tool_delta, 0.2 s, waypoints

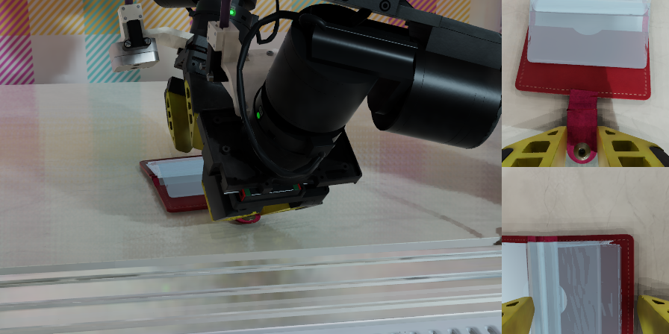R -56 168 631, -23 90 -37, -31 29 91, 70. L -3 182 488, -27 73 63, 92 1 38, 19. Camera 197, 0 30 95, 100 0 0

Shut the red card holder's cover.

R497504503501499500501 L498500499500496499481
